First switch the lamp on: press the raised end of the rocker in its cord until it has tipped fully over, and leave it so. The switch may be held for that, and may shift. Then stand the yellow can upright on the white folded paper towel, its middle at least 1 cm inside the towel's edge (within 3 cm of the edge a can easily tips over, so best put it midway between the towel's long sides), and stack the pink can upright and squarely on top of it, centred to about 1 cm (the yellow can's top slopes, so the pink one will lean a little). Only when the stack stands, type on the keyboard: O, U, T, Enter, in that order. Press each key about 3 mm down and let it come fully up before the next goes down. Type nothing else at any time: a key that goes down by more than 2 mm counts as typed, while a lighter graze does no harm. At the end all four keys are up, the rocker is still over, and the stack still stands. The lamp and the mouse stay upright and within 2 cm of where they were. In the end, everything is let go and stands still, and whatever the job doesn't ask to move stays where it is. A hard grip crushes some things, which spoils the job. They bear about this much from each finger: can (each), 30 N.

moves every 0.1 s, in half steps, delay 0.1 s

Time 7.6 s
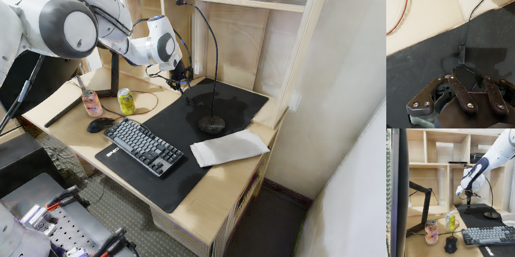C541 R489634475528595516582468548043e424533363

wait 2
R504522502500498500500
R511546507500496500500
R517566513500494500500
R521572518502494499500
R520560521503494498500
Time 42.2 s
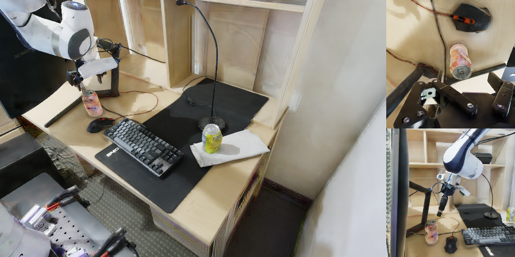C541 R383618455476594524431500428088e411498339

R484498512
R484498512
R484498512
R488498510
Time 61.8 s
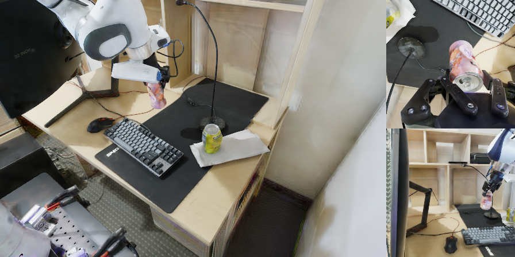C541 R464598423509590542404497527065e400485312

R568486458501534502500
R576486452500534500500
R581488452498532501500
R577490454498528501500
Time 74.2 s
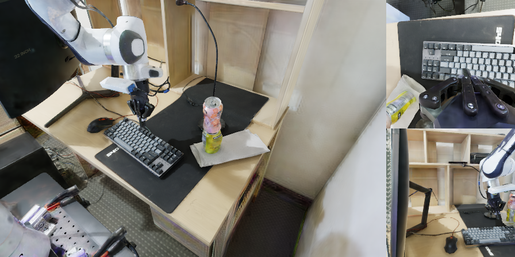C541 R450629400501596471422519560001e421495326

R495564508487506494500
R497556507489506493500
R501550506491504494500
R506542506495502492500
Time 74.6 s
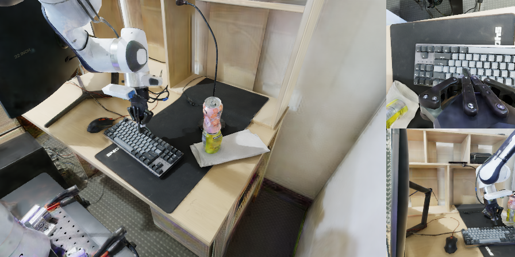C541 R448637400498594467423520561001e426500330

R509534504496502490500
R509530504496502490500
R509528504498502489500
R509528504498500489500
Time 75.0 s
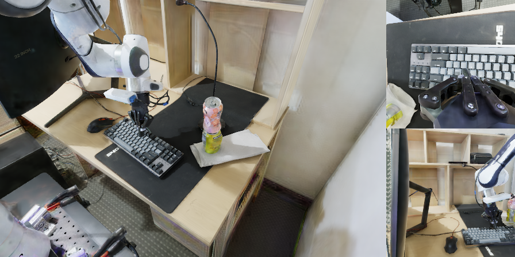C541 R448641400498594465424521561001e428502333

R508528505498500489500
R508528505501500490500
R509522506501502490500
R509518506501502490500
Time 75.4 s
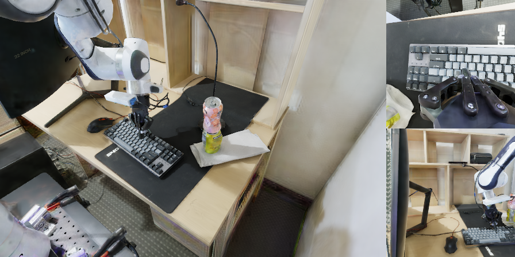C541 R447644400498593464423521561001e429504334

R510514508503502489500
R510512508503500489500
R510512508503500489500
R510510508503500489500
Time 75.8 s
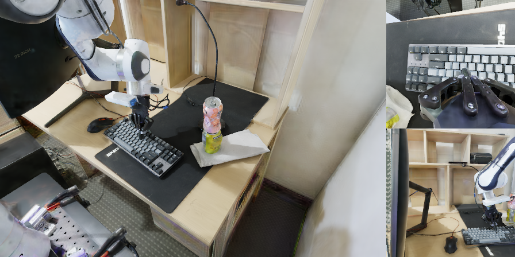C541 R448644400498593464424522561001e429504334

R506510506502500492500
R504506502
R502504499
hold
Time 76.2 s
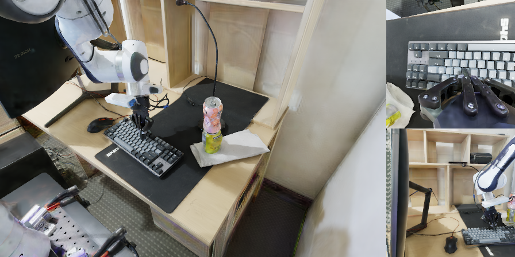C541 R448645401502594465425524561001e429504335

hold
hold
hold
hold
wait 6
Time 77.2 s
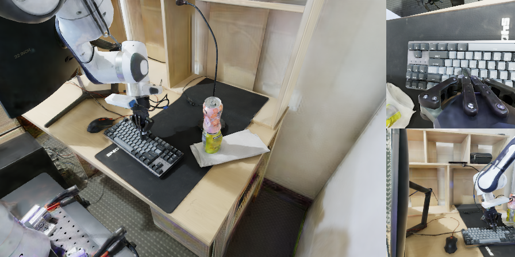C541 R448646401502594465425524561001e429504335

hold
R501502497
R499508494
R499510491500502500500
R500508493
R502506496
R502504499
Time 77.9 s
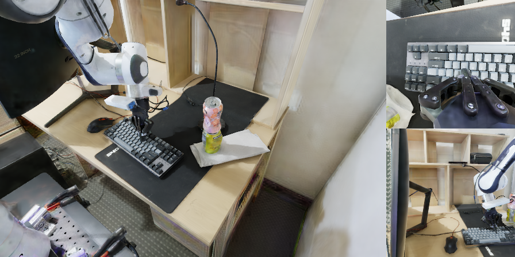C541 R448647400501594465425524561001e429504335

hold
hold
hold
R503512501
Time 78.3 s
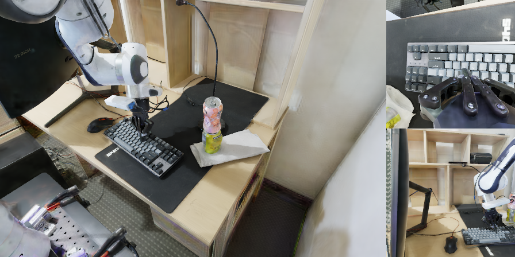C541 R448647400502594465425524562001e429505335

R501520502
R501526502
R498530501
R498526504
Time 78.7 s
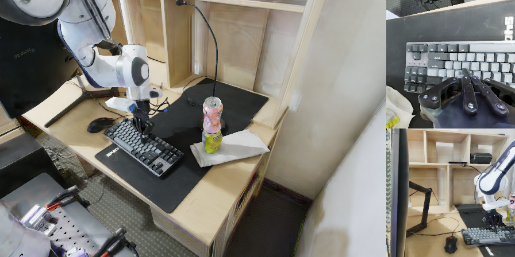C541 R449649399502594465425524562001e430505336

R498520504
R498486504
R498454504
R482456516
R468458525
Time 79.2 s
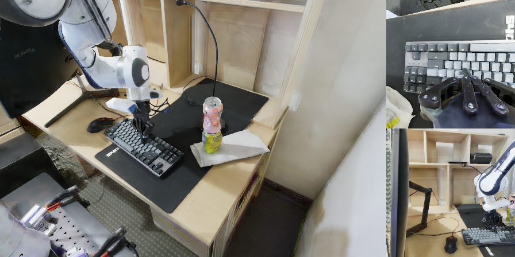C541 R449648400503594466426525562001e429505336

R463468521
R461478520
R464484518495502503500
R468486517495502503500
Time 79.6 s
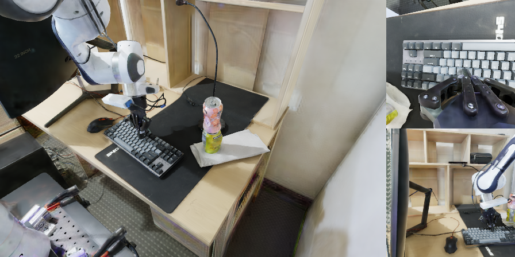C541 R445646404504594467425524561001e428504336

R471488518495504503500
R473490517493504504500
R480496513493504504500
R483502511494504506500
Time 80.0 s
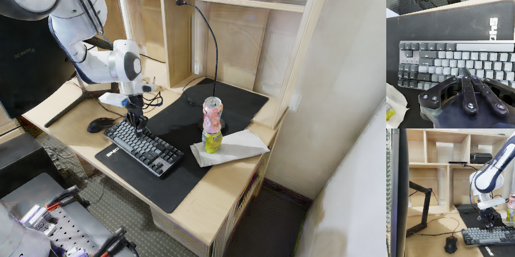C541 R443646405504594467425525561001e427504337

R486510508494504506500
R490510506494504506500
R491506508494502506500
R494502509496502505500
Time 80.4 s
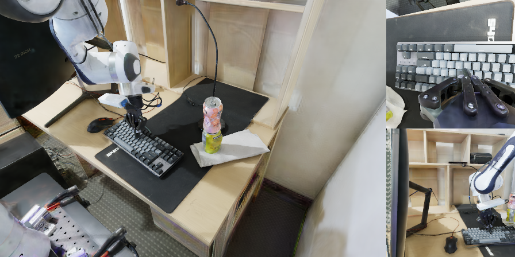C541 R442647405503594467425525562001e427505338

R494498509
R495496508
R495496508
R494496506
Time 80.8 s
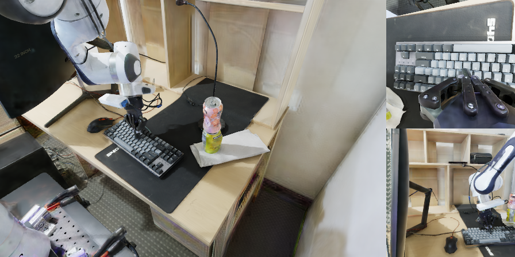C541 R442647406503594466425524562001e427506339

R493498504
R497498502
hold
hold
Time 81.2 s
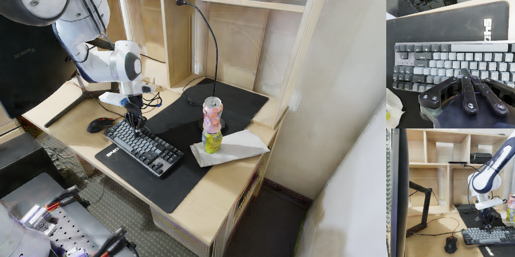C541 R441647406501594465426524562001e428506339

hold
R501508497
R499518498
R500524500
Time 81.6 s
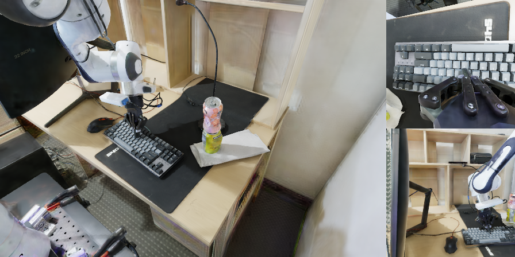C541 R441648406501594465425524562001e428507340

R499528503
R501524506
R503520505
R503486505
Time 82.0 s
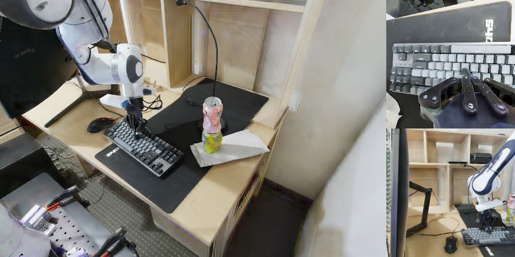C541 R441649405501593464425525562001e428507340

R503454508
R488454519
R474458523
R472470520
R470484516
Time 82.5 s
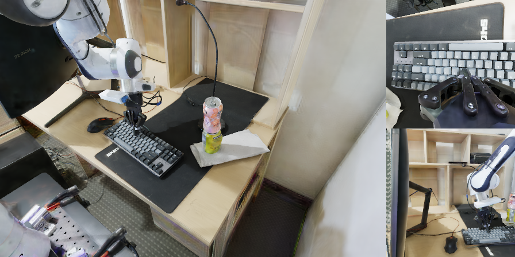C541 R438645409501594465424523561001e426506340

R474492514
R477496512
R480498513
R481500512
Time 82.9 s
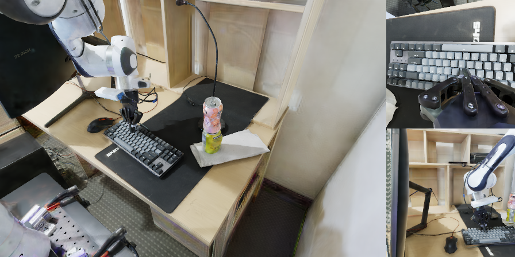C541 R435645411501594465424524560001e425506341

R486506508
R492512505
R495518503
R498516504
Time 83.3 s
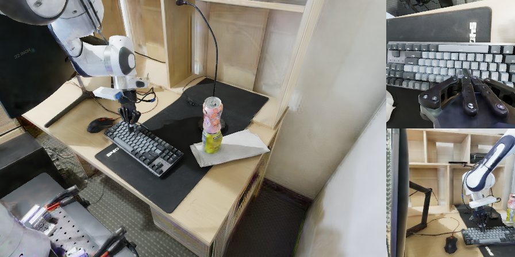C541 R434646412501594465424523560001e425507342

R500512504501504497500
R500508504501504494500
R503504505501504494500
R502502503501504494500
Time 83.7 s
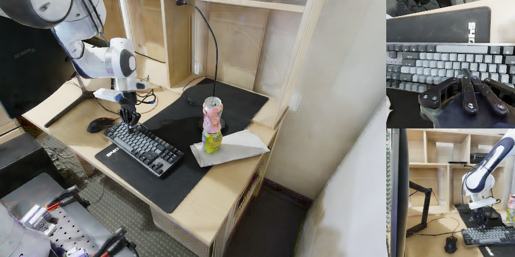C541 R433647412500593464424523560001e426508343

R505502504501504494500
R504502502
R506502501
R506502501
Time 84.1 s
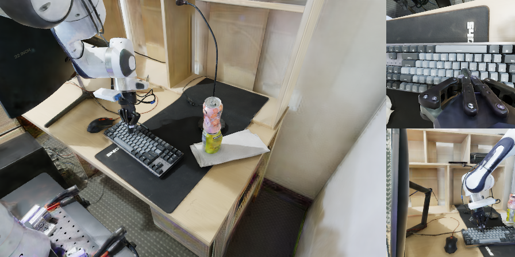C541 R433647412501593464425524562001e426508343

hold
hold
R500510500
R498520501
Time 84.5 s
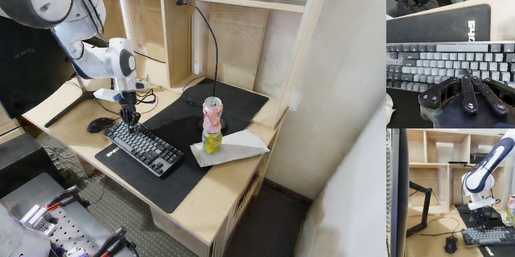C541 R434647412502593464426525562001e426509344

R499526503
R498530504
R499524506
R499518506
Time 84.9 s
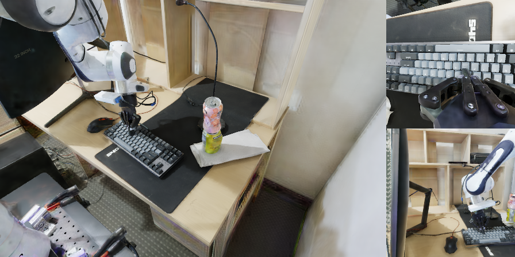C541 R434649412502593464426526562000e426509344

R499486506
R499454506
R520454483
R536458456
R542468438
